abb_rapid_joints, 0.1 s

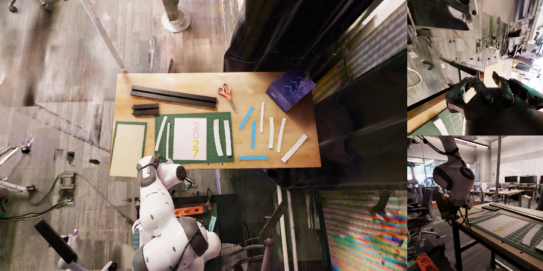R joints 10 -2 18 -158 94 145 -55, 325 267 35, 5 71 -71, 5 70 71, 36. Camera 225 -60 1308, 24 -1 -97, -3 -100 0
MoveAbsJ [9.8,-1.7,18.0,-158.4,94.3,144.6,-54.9], vmax, fine, tool0;
g_MoveTo 36.0;

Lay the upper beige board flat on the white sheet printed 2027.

MoveAbsJ [9.9,-0.8,18.2,-157.6,94.4,145.1,-55.1], vmax, fine, tool0;
g_MoveTo 36.1;
